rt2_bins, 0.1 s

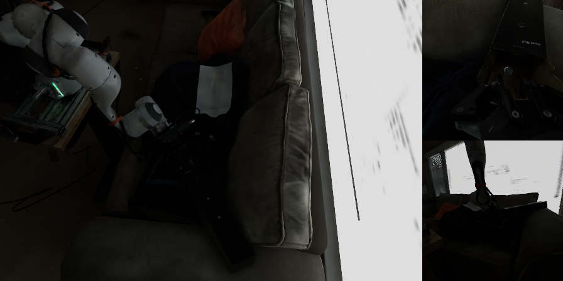R 656 -236 116, 71 -50 -50, -54 -84 7, 27. Camera 905 -796 1269, -14 53 -84, 97 26 0

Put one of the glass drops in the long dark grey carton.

0 128 128 128 128 128 128 178
